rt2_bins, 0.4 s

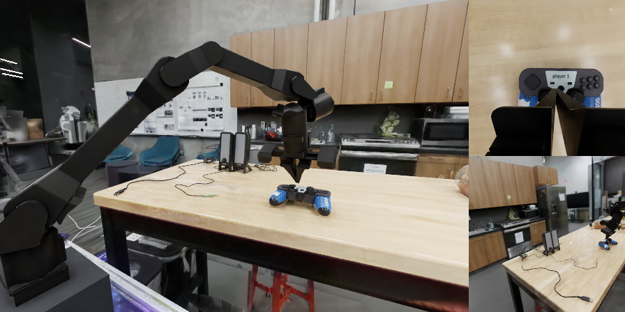R 485 -232 74, 37 3 -93, 8 -100 0, 0. Camera -75 -408 242, 82 55 -18, 56 -83 -1

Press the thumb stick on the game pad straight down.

0 124 134 127 128 128 128 255
